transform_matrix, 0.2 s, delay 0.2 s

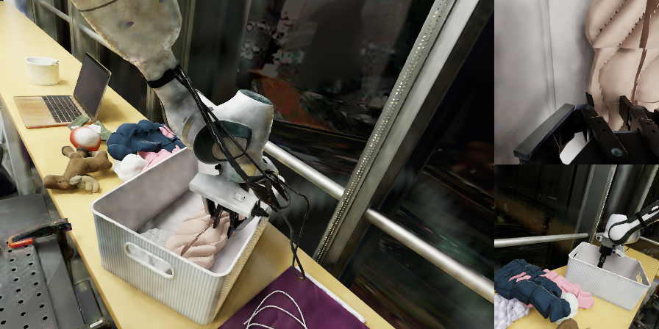R 662 -15 49, 0 0 -100, -48 88 0, 37. Camera 302 -410 540, 61 63 -48, 78 -59 22
matrix: -0.875 -0.484 -0.002 0.662 -0.484 0.875 0.003 -0.015 0.000 0.004 -1.000 0.049; gripper: 0.037

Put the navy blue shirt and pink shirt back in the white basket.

matrix: -0.875 -0.484 -0.004 0.662 -0.484 0.875 -0.001 -0.016 0.004 0.001 -1.000 0.059; gripper: 0.036
